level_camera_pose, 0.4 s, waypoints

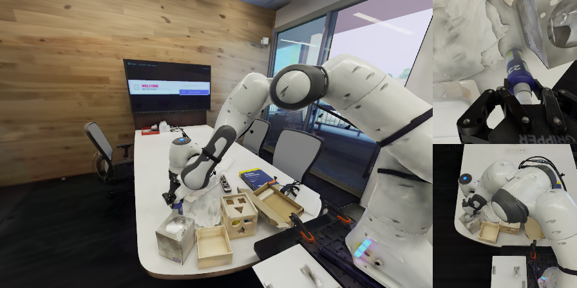R -178 524 613, -14 98 15, -72 0 -70, 49. Camera 656, 1 34 94, 100 -2 0
R456631403486598515428500430049

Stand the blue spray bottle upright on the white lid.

R456610404486598515428500430035
